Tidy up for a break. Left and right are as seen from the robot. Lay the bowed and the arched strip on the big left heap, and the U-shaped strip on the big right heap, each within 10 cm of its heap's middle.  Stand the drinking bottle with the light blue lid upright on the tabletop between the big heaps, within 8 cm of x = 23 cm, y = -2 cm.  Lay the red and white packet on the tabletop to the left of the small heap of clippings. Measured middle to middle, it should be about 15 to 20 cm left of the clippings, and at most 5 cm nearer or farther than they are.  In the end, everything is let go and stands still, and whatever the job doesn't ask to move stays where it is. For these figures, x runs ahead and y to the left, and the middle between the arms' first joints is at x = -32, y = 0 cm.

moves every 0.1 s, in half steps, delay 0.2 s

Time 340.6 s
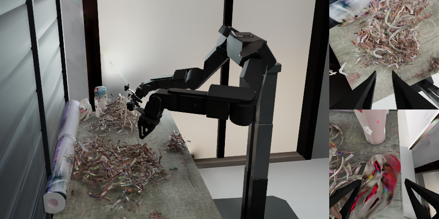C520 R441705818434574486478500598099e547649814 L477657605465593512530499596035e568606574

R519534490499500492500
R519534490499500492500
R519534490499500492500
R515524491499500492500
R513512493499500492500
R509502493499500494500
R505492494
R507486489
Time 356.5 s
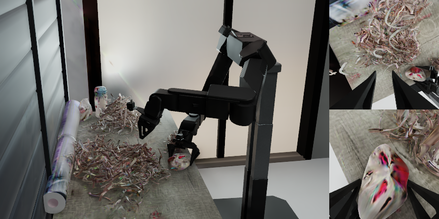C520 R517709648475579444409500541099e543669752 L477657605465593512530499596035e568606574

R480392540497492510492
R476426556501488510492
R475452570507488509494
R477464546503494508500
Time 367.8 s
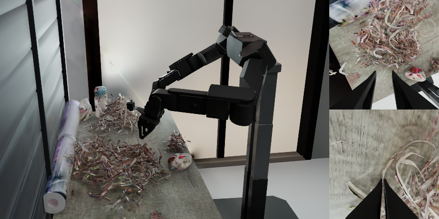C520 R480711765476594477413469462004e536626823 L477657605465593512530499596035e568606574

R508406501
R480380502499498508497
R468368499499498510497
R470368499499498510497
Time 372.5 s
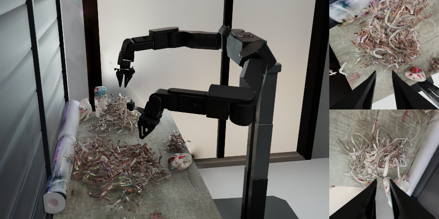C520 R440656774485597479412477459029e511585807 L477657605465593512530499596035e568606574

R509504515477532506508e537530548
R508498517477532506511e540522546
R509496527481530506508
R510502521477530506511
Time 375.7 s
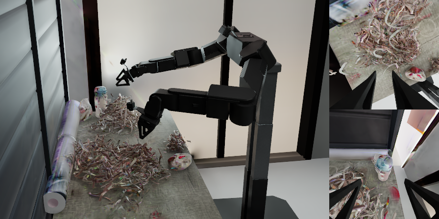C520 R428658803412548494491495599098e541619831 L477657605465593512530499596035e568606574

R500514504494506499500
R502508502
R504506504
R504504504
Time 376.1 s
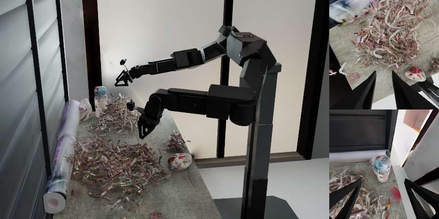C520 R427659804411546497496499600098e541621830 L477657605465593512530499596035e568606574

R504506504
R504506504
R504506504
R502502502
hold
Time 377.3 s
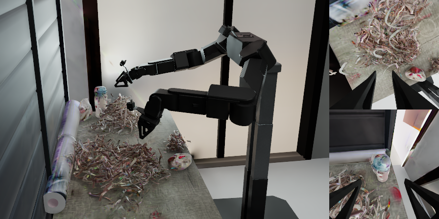C520 R426662804412547497497500600098e540622828 L477657605465593512530499596035e568606574

R457520504
R464516514504506498500
R465516505
R462512502
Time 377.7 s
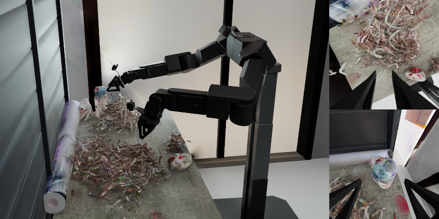C520 R415668802412548496496502600098e530624819 L477657605465593512530499596035e568606574

R473506491
R478506498
R480504502
R478502500
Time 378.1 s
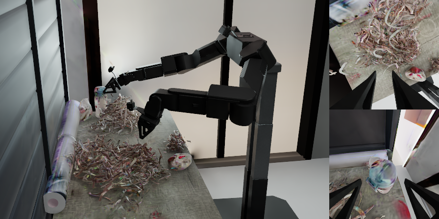C520 R410671802412548497498502600098e525624815 L477657605465593512530499596035e568606574

R481500494
R481500494
R480500496
R482500496
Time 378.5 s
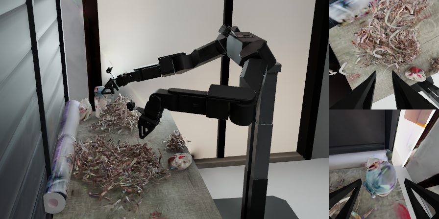C520 R407672803412548498498502600098e522624811 L477657605465593512530499596035e568606574

R488498495
R492496495
R494494495
R495492493
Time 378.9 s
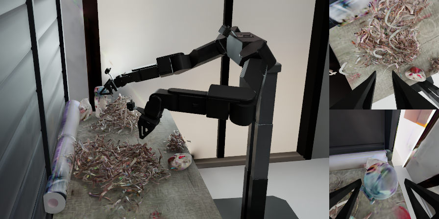C520 R405673803412548498499502600098e520623809 L477657605465593512530499596035e568606574

R495492491
R493492491
R495492491
R497496494
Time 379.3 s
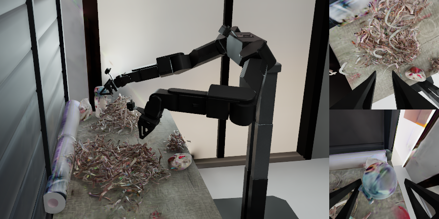C520 R405673803412548498498501600098e520623809 L477657605465593512530499596035e568606574

hold
hold
R500500500500498500460
R500500500500498500460
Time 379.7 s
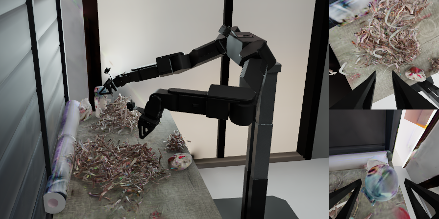C520 R405672803412548498498500600098e519623808 L477657605465593512530499596035e568606574

R500500504500500500460
R500498504500502500460
R500500504500502500460
R500498500500500500460
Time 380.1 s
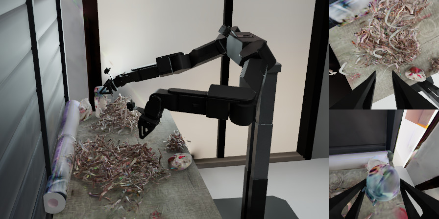C520 R405672802412548497497501600072e519623808 L477657605465593512530499596035e568606574

R502470496
R503438492
R504396480500496504490
R504368484499498508490
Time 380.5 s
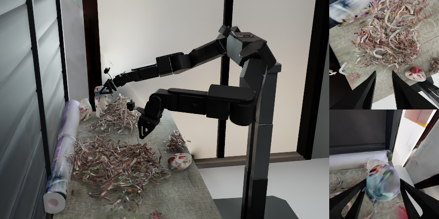C520 R405671801413550498498500600072e520622809 L477657605465593512530499596035e568606574

R503350474497496510490
R502348464495494510490
R510360445495494508490
R517374435497498508490e503488508
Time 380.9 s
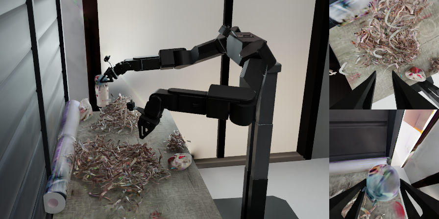C520 R407651799414551499498499600072e523617816 L477657605465593512530499596035e568606574

R525394412497496508490e498502498
R529412394495494508490
R528444386497490506490
R525456392497490506490
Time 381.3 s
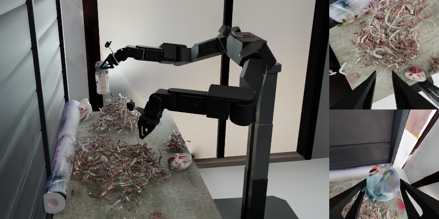C520 R411631791413550501501499600072e523614818 L477657605465593512530499596035e568606574

R525468408500494504490
R518478440
R519478436500494504490
R523480434
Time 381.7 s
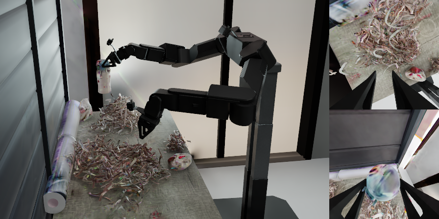C520 R415625774413549499499500600072e520615814 L477657605465593512530499596035e568606574

R527480414498494504490
R521482428498492504490e485516472
R525484432500492502490e488516475
R530492439
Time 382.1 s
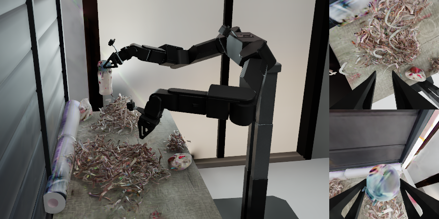C520 R419624763413549499499500600072e518616810 L477657605465593512530499596035e568606574

R536498425498494502490
R527502432498490502490
R531506435498484500490
R536508439498480500490
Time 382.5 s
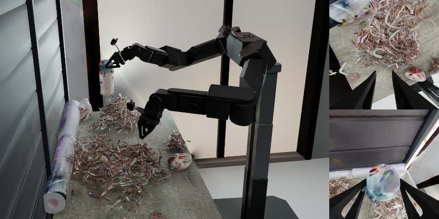C520 R423621752412547497497500600072e515618805 L477657605465593512530499596035e568606574

R541508428498476500490
R533508449498482500490
R534508445498482500490
R540512438498480500490
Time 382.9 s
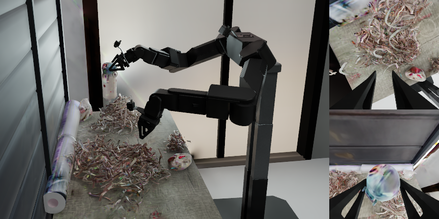C520 R428622741413547487486500599072e515620804 L477657605465593512530499596035e568606574

R550516425498474500490
R538514442498480500490
R537512447498482500490e503526486
R540514444498480500490e505530486
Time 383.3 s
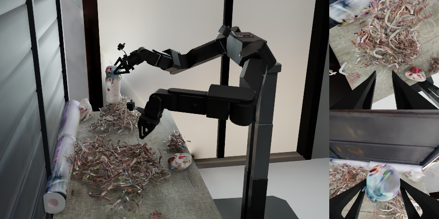C520 R434624730415547476473499596072e515622802 L477657605465593512530499596035e568606574

R549516429496476500490
R537508449496484500490
R535514455498482500490
R540524446498476500490
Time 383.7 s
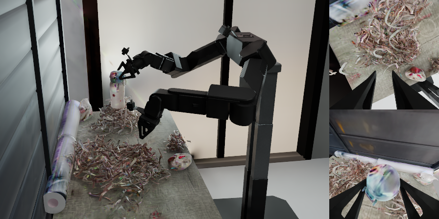C520 R441628720419547466461499592072e515626800 L477657605465593512530499596035e568606574

R546536438498472498490
R536530457498482496490
R527534467498492498490
R528542463
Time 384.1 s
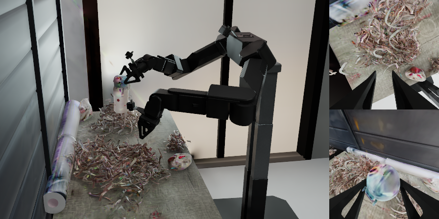C520 R447632711424547455448499585072e516629798 L477657605465593512530499596035e568606574

R535556451498494500490
R532548461498492496490
R520550478e518538486
R509554487e522542486
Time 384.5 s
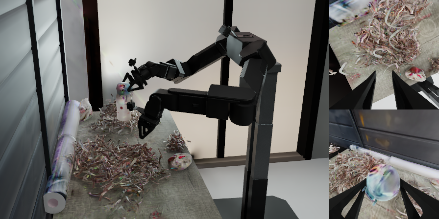C520 R451640704426547452445499584072e517634795 L477657605465593512530499596035e568606574

R512572483
R513562489
R509558493
R505556490
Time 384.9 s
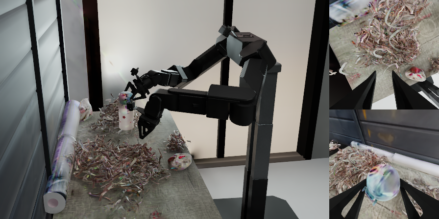C520 R453651701426547451444500583072e520641792 L477657605465593512530499596035e568606574

R507564487
R511554491
R509542495
R504532496
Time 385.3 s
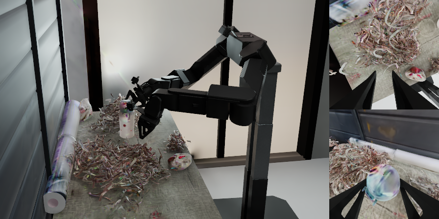C520 R454661699426547451444500583072e522645791 L477657605465593512530499596035e568606574

R505532494
R506526497
R508526497
R506520497
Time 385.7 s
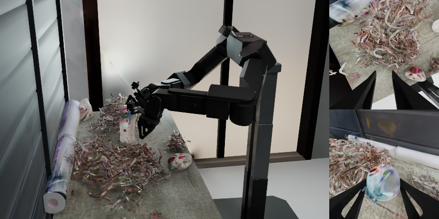C520 R454666699426546451445500583072e524647790 L477657605465593512530499596035e568606574

R504520496
R506520497
R506520497e513518493
R506520497e515518493
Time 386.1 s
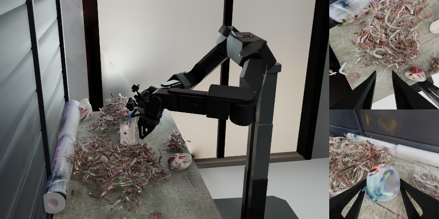C520 R454669699426547451445499583072e525648789 L477657605465593512530499596035e568606574

R506516499
R502506502
R502506502
R502506502
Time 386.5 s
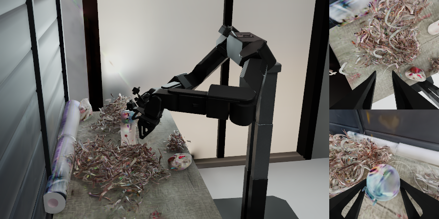C520 R455672698427547451444499583072e526650789 L477657605465593512530499596035e568606574

R502506502
R502506502
R502506500
R502506500
R502506500
R502506500
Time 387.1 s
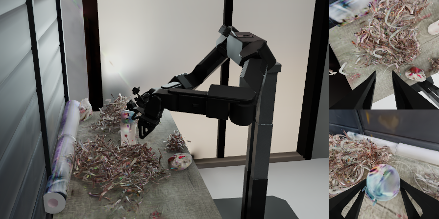C520 R454672698426546451444500583072e526650789 L477657605465593512530499596035e568606574

R502504500
R502504500
R502504500
R502504498
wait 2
R500500500500500500529
R500500500500500500529
R500500500500500500525
R498492500500500502507
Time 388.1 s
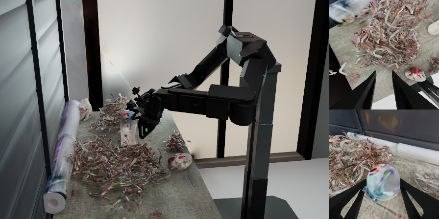C520 R454672698426546451445500583083e527650789 L477657605465593512530499596035e568606574

R498490500
R498490498
R498492498
R517476512
R536458526
R556430540
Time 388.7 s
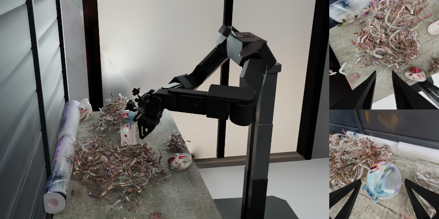C520 R455673698427547451445500583099e527651790 L477657605465593512530499596035e568606574

R566428559
R568424563
R564420561
R553432552
